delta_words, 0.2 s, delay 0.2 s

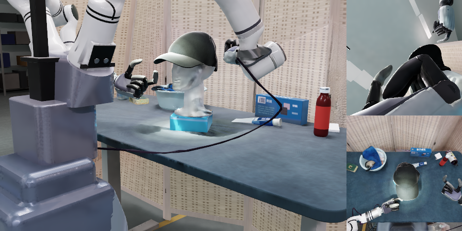R 227 -18 1104, 43 -73 54, -11 55 83, 63, tips -10 84 135, -19 138 152, -24 77 90, -37 79 78, -57 77 76. L -90 102 1248, 58 -75 -31, 79 61 -3, 51, tips 6 90 127, 21 132 150, 24 78 82, 34 88 69, 51 86 60. Camera 333, 0 21 98, 100 0 0

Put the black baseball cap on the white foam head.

R right 0 open 7t500501499i500499500 L left 9 down 6 near 3 tipaway 0 open 8i500500500m500500500
